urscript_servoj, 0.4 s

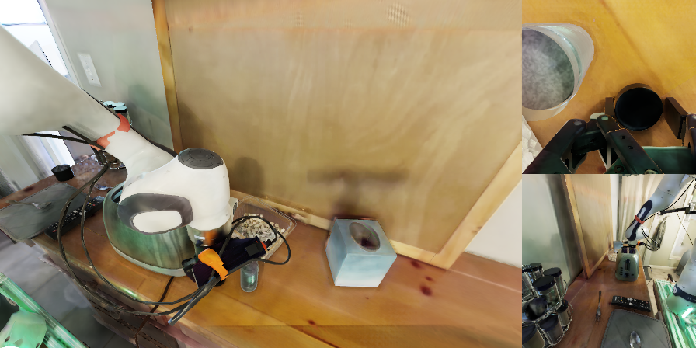R joints -31 6 -16 -142 1 148 -105, 326 -348 14, 0 -1 -100, -85 53 0, 52. Camera 86 -565 546, 75 34 -57, 45 -89 5
servoj([-0.5379, 0.1042, -0.2784, -2.4855, 0.0242, 2.5770, -1.8272])
rq_move(104)

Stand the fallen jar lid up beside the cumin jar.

servoj([-0.5385, -0.0043, -0.2827, -2.4633, -0.0057, 2.4873, -1.7996])
